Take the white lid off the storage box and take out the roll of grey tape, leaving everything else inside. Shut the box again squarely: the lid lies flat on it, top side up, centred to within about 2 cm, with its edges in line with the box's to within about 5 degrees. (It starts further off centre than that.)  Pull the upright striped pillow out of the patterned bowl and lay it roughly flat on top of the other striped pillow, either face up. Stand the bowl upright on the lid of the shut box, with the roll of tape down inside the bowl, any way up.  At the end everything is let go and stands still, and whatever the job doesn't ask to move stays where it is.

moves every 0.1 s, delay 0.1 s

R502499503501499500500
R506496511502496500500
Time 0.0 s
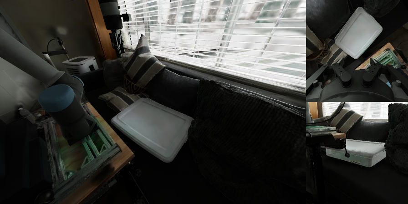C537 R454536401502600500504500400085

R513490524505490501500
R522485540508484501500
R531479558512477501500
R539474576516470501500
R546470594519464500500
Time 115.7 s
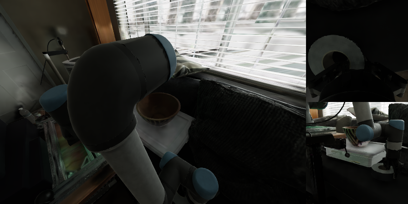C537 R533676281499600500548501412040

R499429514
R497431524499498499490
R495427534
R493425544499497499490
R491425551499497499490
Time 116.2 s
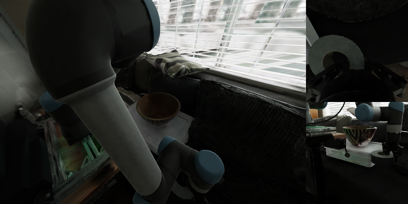C537 R531655287499600500549501413040

R493442541499497500490
R492443544499497500490
R492442546499497500490
R491437551498497499490
R490433556498496499490
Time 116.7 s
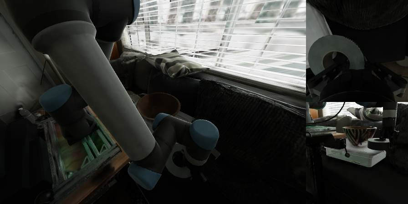C537 R529637301499600500551500414040

R489430558498496499490
R491446545499497499490
R491445546499497499490
R490443547499497499490
R490438552499497499490
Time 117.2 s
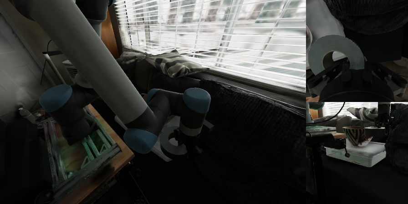C537 R526620316500600499554499416040

R489433556499496499490
R488430558499496499490
R491445545499497499490
R490445546499497500490
R490443547
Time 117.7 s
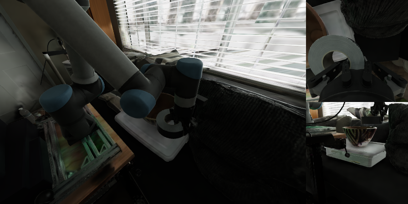C537 R523602331500600498557498418040

R489438552499497500490
R489432556499497499490
R492446544499497499490
R492444545499497499490
R492442547499497499490
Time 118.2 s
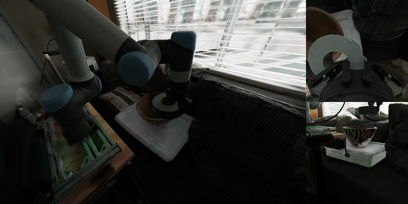C537 R520585346500600497559498419040

R494453537499497499490
R496464527
R498477516
R500486508
R501491504
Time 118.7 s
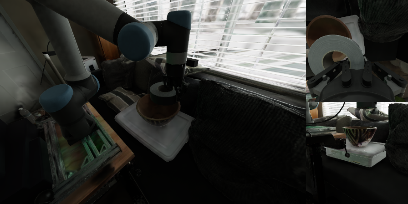C537 R518574356500600497561498421040

R501493502
R501494501
R501496500
R501498500
hold
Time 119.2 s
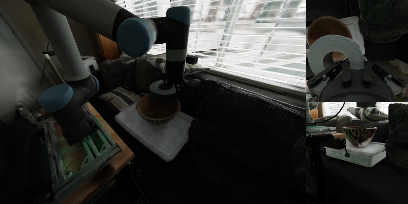C537 R518572357500600496561497421040

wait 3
R502507503500499500490
R506524514500495499490
R511548530499489498490
R512575548499482498490
R509599565498476497490
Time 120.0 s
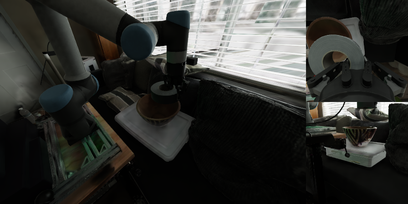C537 R520576360502600496564496423040

R505584555498480498490
R496593563498478498490
R486596567498477498490
R478599569498475498490
R472593565498476498490
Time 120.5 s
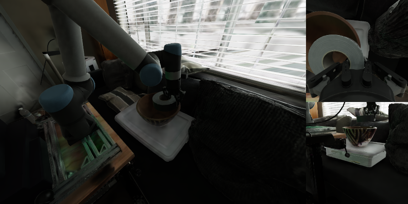C537 R522603378506600495580492440040

R473574551499481498490
R478551534499487499490
R485531520500492500490
R490518510500496500490
R493510504
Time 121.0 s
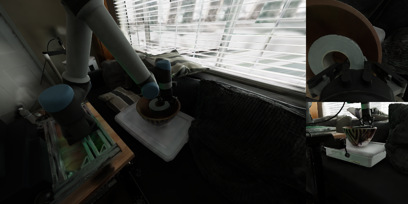C537 R516622392510599495589489455040

R495507502
R496505501
R497504500
R498502500
hold
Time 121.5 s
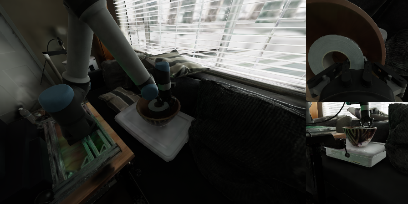C537 R515624393510599495589489456040

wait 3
R500505500
R500511500
R500517500
R501521500
R501523500
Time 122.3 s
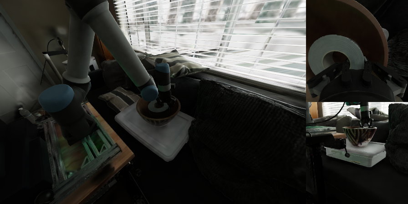C537 R515627393509599495589490456040

R501523500
R500524500
R501524500
R501524500
R501524500
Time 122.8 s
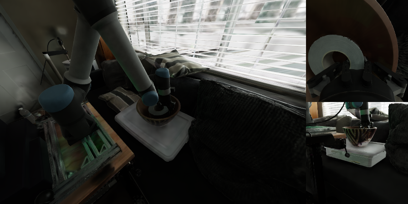C537 R514634393509599495589490456040

R501524500
R502523500
R502517500500500500516
R502511500500500500516
R502506500500500500516
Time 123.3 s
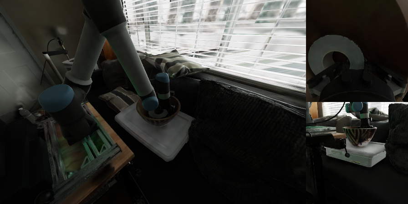C537 R514641393509599495589490457040

R502503500500500500516
R503501500500500499513
R502500500
hold
hold
